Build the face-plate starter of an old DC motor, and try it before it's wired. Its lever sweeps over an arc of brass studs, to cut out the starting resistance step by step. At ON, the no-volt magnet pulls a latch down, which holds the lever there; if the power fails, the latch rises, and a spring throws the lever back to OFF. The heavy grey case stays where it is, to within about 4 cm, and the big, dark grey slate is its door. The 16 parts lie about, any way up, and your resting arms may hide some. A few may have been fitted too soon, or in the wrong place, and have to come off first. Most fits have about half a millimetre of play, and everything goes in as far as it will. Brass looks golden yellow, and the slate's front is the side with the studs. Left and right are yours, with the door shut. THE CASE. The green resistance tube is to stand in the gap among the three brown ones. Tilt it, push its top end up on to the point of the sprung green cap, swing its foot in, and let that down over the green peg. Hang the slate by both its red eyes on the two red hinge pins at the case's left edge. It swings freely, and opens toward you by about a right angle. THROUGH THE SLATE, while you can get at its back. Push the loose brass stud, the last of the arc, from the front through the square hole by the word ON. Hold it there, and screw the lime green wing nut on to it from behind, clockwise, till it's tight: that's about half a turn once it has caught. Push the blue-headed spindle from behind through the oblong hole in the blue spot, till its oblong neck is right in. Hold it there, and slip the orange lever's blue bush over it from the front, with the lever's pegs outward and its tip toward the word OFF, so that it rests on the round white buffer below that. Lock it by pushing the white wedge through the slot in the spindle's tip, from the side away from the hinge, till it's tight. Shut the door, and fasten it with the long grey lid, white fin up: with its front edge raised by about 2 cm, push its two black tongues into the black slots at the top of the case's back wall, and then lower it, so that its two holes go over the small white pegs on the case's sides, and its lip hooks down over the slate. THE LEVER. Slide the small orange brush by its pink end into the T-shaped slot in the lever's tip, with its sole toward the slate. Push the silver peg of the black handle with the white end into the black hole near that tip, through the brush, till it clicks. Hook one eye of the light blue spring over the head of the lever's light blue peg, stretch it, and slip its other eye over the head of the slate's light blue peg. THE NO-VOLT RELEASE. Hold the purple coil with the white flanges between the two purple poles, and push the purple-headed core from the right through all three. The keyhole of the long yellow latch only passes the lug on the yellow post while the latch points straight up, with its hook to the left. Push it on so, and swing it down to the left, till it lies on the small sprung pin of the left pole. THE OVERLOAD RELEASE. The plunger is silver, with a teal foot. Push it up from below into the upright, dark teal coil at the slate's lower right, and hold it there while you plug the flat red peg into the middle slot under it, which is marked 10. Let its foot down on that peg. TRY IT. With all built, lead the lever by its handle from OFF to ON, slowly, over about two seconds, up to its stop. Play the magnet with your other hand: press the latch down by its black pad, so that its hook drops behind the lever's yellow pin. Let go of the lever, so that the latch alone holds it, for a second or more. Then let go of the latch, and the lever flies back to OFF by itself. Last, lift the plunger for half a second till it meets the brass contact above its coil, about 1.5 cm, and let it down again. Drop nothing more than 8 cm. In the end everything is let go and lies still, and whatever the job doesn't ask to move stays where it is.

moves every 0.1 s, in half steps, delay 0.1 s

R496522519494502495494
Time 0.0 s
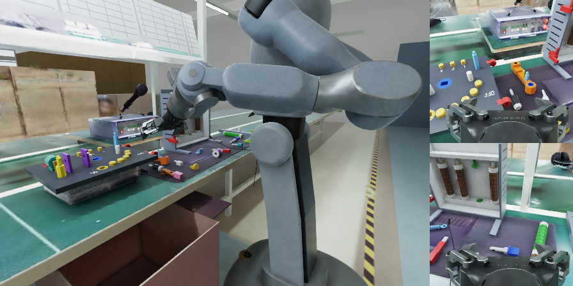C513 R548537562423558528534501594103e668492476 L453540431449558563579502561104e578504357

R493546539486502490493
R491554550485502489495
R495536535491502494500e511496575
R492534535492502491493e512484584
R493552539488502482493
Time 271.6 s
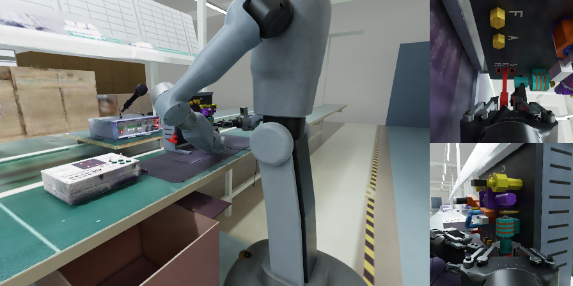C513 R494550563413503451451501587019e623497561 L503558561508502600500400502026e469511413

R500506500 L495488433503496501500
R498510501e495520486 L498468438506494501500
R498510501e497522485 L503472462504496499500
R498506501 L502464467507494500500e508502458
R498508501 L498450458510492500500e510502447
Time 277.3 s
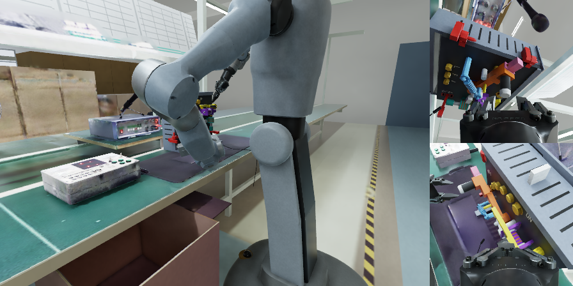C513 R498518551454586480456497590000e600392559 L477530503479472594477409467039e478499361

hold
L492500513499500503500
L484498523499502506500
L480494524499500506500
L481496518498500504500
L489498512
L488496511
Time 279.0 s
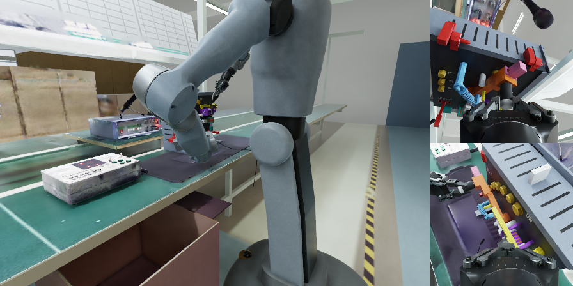C513 R498518551454586480456497590000e599392559 L473528512481472594480407469022e477502364

L497502499500500500480
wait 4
L502484506497500502490
L506468513492500503490
L511452519495500503490
L515440526498502504490
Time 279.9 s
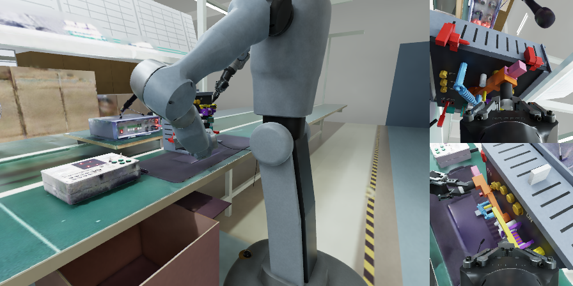C513 R498518551454586480456497590000e599392559 L474527513481477595481405473022e477500363

L518442529498502504490
L520444530498502504490
L523448533497502502490e502504503
L523456533495502503490e503508505
L523462533495502503490
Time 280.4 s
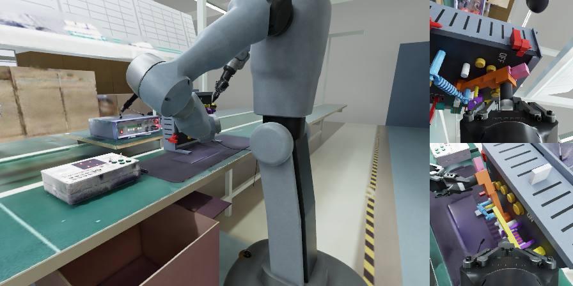C513 R498518551454586480456497590000e599392559 L477516519482481597485404478022e475498363

L527464535495502503490
L523470537495500503490
L525474536495502503490
L525480536492502503490
L526482538492500503490
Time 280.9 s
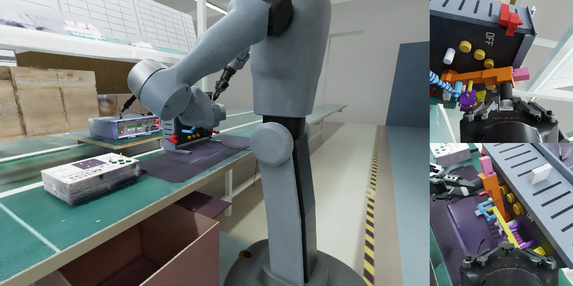C513 R498518551454586480456497590000e599392559 L484510528484486598488402484022e474501368

L526486538494500502490e504528531
L526490538495500503490e508530533
L523496537493498505490
L525498536492500503490
L525502536492500503490
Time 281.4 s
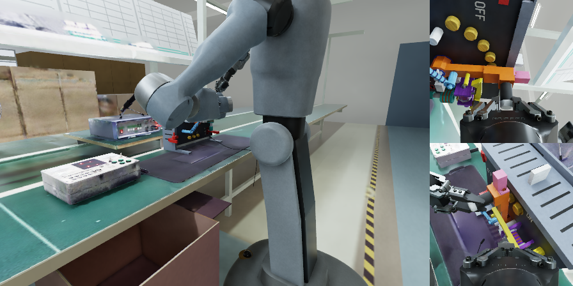C513 R498518551454586480456497590000e599392559 L490508538484492598491401490022e474507377

L525504536492500503490e512532538
L524508535494500502490e519534535
L518510529496498501490
L515510521497500502490
L508506512
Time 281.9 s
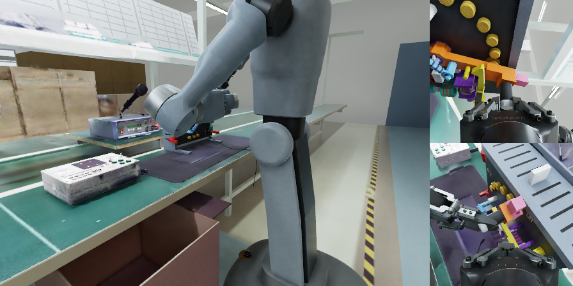C513 R498518551454586480456497590000e599392559 L496509546484497599494400496022e476513386

L502502503e508508502
R501508497 Le512510496
R501514497
R501516497
R499514496
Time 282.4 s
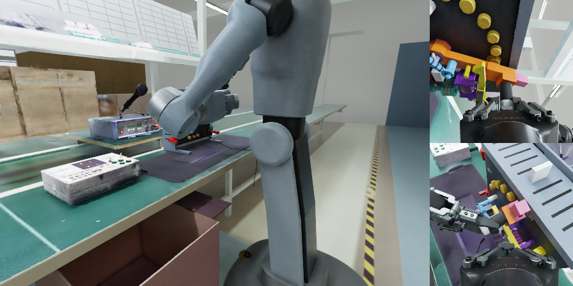C513 R498520551454586480456497590000e599392560 L497510547484497599494400496022e477515387

R499512498
R499510498 Le518514495
R499512498 Le523516494
R500512500
R502508499
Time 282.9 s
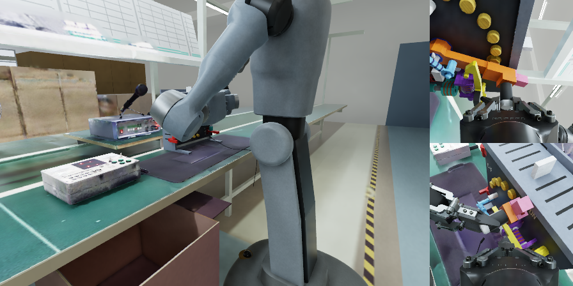C513 R497522550454586480456497590000e597393561 L497510547484497599494400496022e479516386

R503506501
R503504501
R503504501
R503504501
R503504501
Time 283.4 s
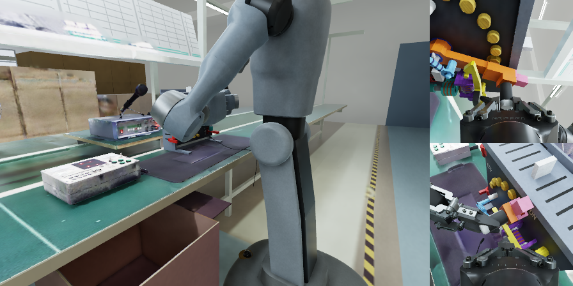C513 R497522550453586480456497590000e597394561 L497510547484497599494400496022e480516386

R503504501
R503504501
R503504501
R503504501
R503504501
R503506501
R503504501
R503504501 L500500500500500500526
R504504499 L500500500500500500526
R504504499 L500500500500500500522
R503504501 L500496500500500500507
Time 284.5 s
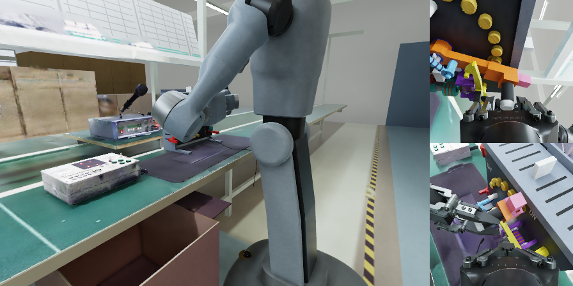C513 R497522550453586480456497590000e597394561 L497510547484498599494400497042e480516386

R503504501
R504504499 L500496500
R504504499
R503504501 L504498478
R503504501 L507500457
R504504499 L507502468
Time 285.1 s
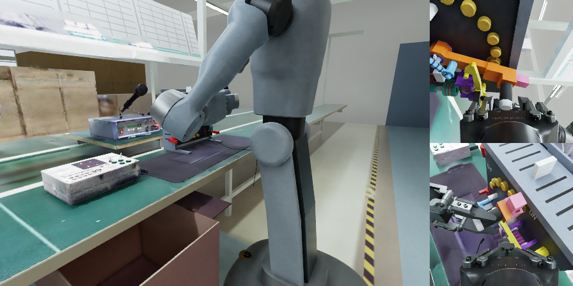C513 R497522550453586480456497590000e597394561 L497510544484497599494400496046e480516384

R504504499 L511500473e518502470
R503504501 L510500469e524500464
R503504501 L508506465
R504504499 L505500482
R504504499 L504500485
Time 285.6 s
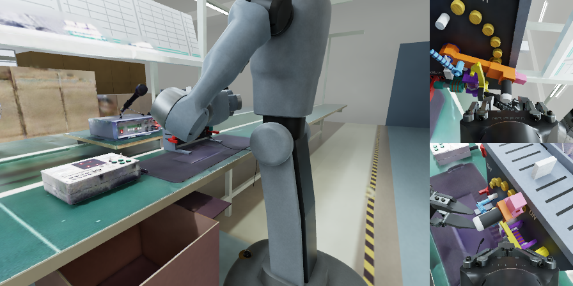C513 R497522550453586480456497590000e597394561 L498510537484498599494400497046e483514375

R503504501 L505500482
R503504501 L505502482
R504504499 L505500487e516502484
R504504499 L504500488e519504485
R503504501 L504504488
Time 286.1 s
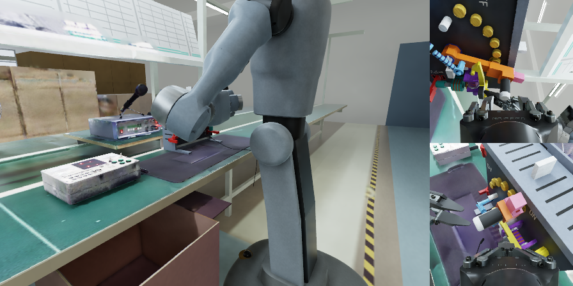C513 R497522550453586480456497590000e597394561 L499510533484497599494400496046e484513371

R503504501 L504502488
R504504499 L504500488
R504506499 L503500493
R503504501
R503504501
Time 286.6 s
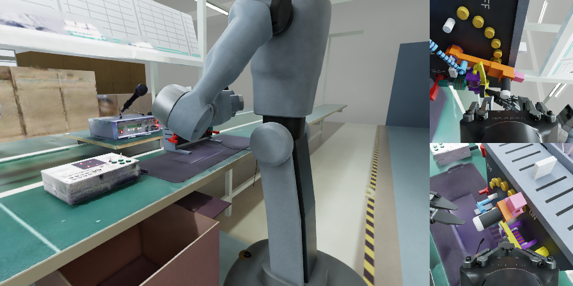C513 R497522550453586480456497590000e597394561 L499510531484498599494400497046e485512369

R504504499
R504504499
R503504501
R503504501
R504504499
R504506499
R504506499
R503504501
R503504501
R504504499
R508490502
R513474501
R513466501
R511464502
R506478501
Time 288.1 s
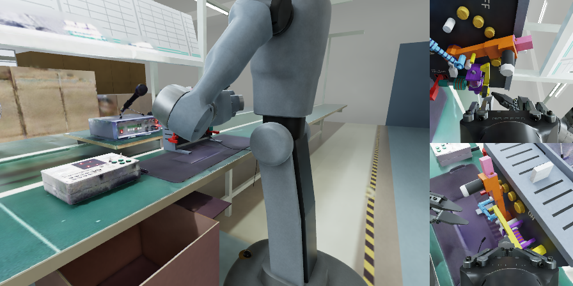C513 R499517550454587480455497589000e600392559 L499510531484498599494400497046e485512369

R503492501
R503500498
hold
hold
hold
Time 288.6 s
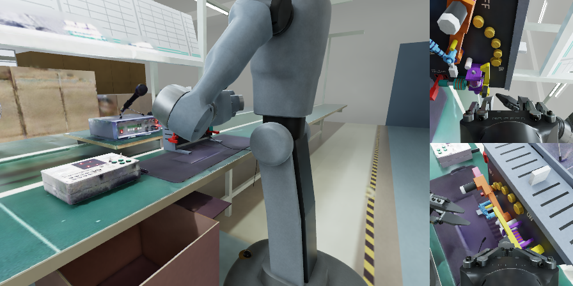C513 R500516551454586480456497590000e604391558 L499510531484498599494400497046e485512369

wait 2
R527498511501498512514
R554496521503496525507
R550500516500498522505
R548496513500498522500
R556492522505496528500
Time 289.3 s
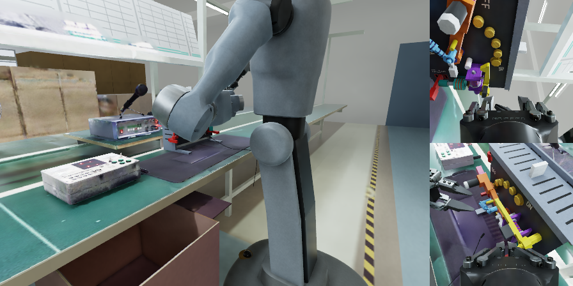C513 R508515554442579480454489588005e619396558 L499510531484498599494400497046e485512369

R549498518500498522500e581532483
R547498519500498522507e565528482
R555498527502494530507
R542502522501498519505
R524518525496500515505
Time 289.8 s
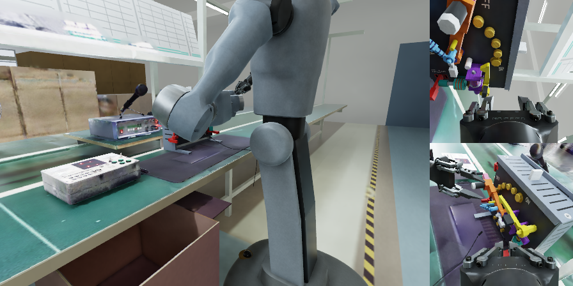C513 R522514559427564478454477586010e637404554 L499510531484498599494400497046e485512369

R515526521494496523505
R501554526487498516507
R479562522482496510505
R472552519485496510500
R470552520486498507505
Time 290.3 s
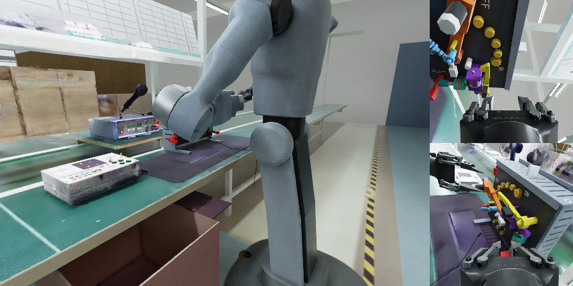C513 R521524562420550469454480586018e642424561 L499510531484498599494400497046e485512369

R465556517485496506505
R462558519484498509500
R478532520490500507500
R475532520489500505505
R465544519487498506505
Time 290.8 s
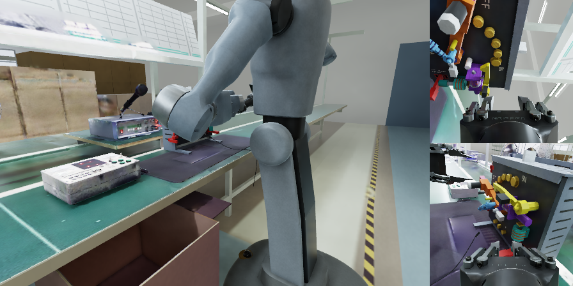C513 R514537564419541459451489587023e645459563 L499510531484498599494400497046e485512369

R463556516484498509500
R476536519491500504500
R481528518492500503500
R482528512492498503500
R484532511492500503500
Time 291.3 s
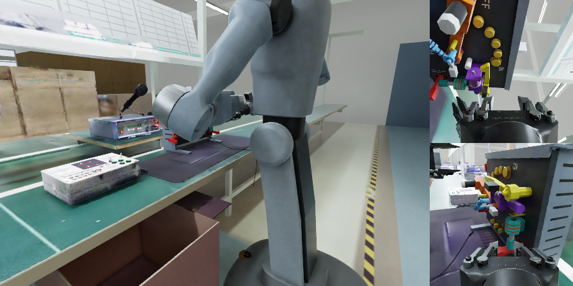C513 R507546566418533453449496586027e639483560 L499510531484498599494400497046e485512369

R486524512495500503500
R490520510497500502500
R493516507496500501500
R495514506
R495512506498500501500
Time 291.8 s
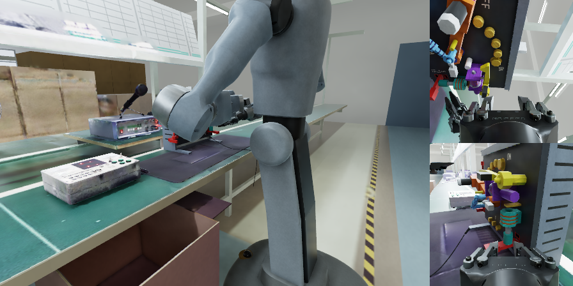C513 R503552567418528451448499586027e634492559 L499510531484498599494400497046e485512369

R495512503497498502500
R495512503
R495510506497500499500
R498506504
R501504504
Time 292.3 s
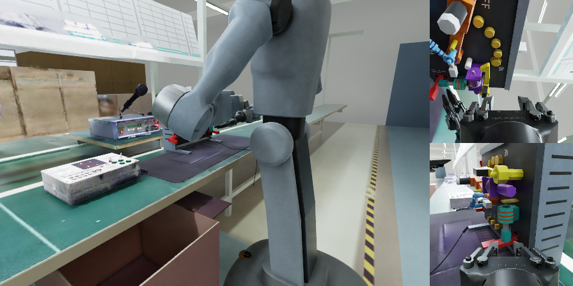C513 R502554567418526449447501585027e630495559 L499510531484498599494400497046e485512369

hold
hold
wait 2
R487498492501502502500
R475496485
R475496478
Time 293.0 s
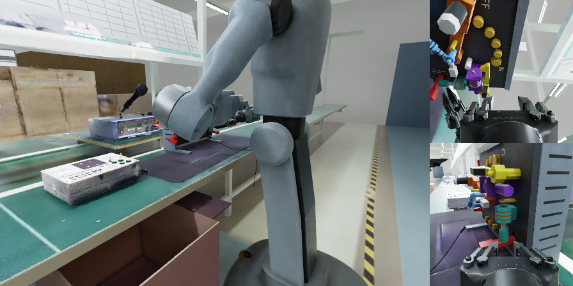C513 R500554567417526450448501586027e630495559 L499510531484498599494400497046e485512369

R480496485502500499500
R487496492
R490498492
R489502495
R488502494
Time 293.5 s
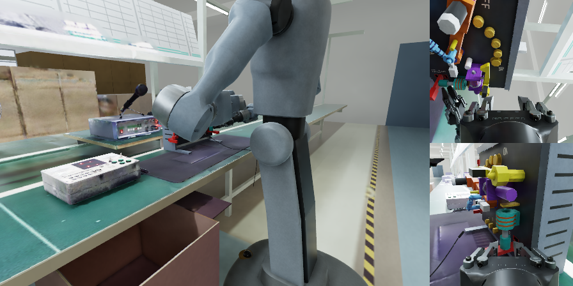C513 R496554564418527450449500586027e629496559 L499510531484498599494400497046e485512369

R490502492
R490504492
R491502494
R493502497501500502495
R497500499501502502495
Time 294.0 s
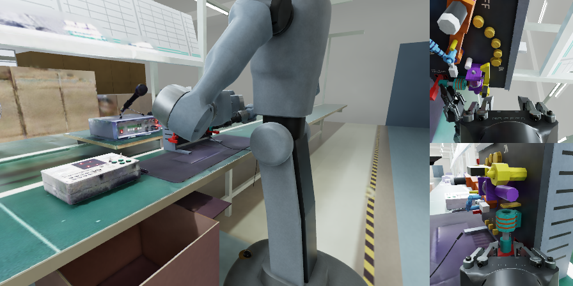C513 R494554563418527450448500586027e628498558 L499510531484498599494400497046e485512369

R500502500500502500494
R502500499500500500494
R501500502500500500494
R501500502500500500494
R501500502500500500495
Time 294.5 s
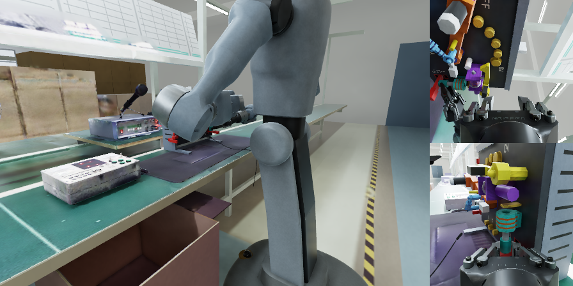C513 R494554562417526451449500586020e628498558 L499510531484498599494400497046e485512369

R501500502500500500495
R501500502500500500507
hold
hold
hold
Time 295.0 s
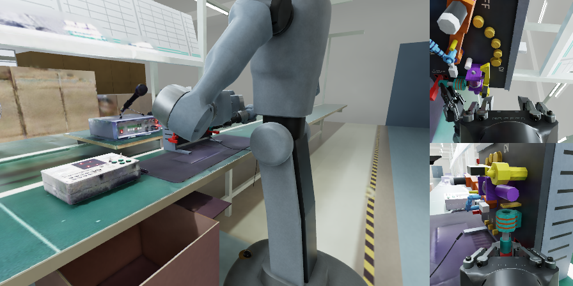C513 R494554562417526451449500586020e628498558 L499510531484498599494400497046e485512369

R499492503
R499484503
R500478500
R498474501
R497468499
R496474498
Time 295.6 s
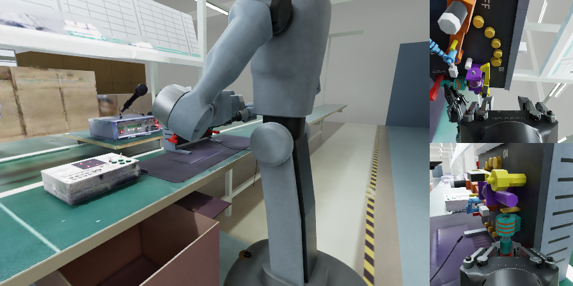C513 R494552563417527451449500586020e629496559 L499510531484498599494400497046e485512369

R496480498
R494482499
R494482499
R494482499
R494482499
R494482499
R494484499
R494484499
R494484499
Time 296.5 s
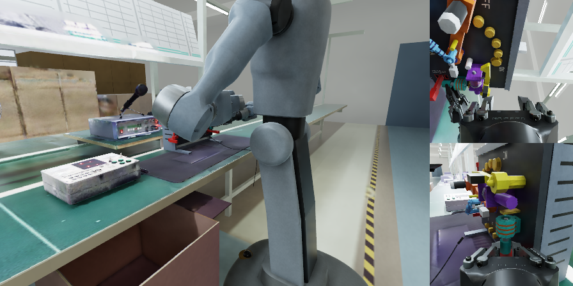C513 R494550563417527451449501586020e630495559 L499510531484498599494400497046e485512369

hold
hold
hold
R499498498
R499496498
R499496498
R499496498
R499496498
R499496498
R499496498
R499496498
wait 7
R499498498496500508500
R499498498490500517500
